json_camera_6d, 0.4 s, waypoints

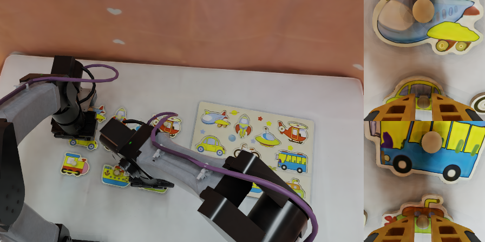R -64 137 798, 1 37 93, 100 8 -4, 11. L -244 34 839, 0 38 92, 100 7 -3, 10. Camera 813, 0 -37 -93
{"right": {"position": [-0.064, 0.137, 0.798], "rotation": [0.086, -0.926, 0.367, 0.996, 0.075, -0.042], "gripper": 0.011}, "left": {"position": [-0.244, 0.034, 0.839], "rotation": [0.076, -0.922, 0.380, 0.997, 0.069, -0.032], "gripper": 0.010}}

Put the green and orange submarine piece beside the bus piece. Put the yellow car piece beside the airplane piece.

{"right": {"position": [-0.063, 0.128, 0.773], "rotation": [0.086, -0.929, 0.361, 0.996, 0.075, -0.043], "gripper": 0.031}, "left": {"position": [-0.245, 0.025, 0.816], "rotation": [0.077, -0.924, 0.374, 0.997, 0.070, -0.032], "gripper": 0.032}}
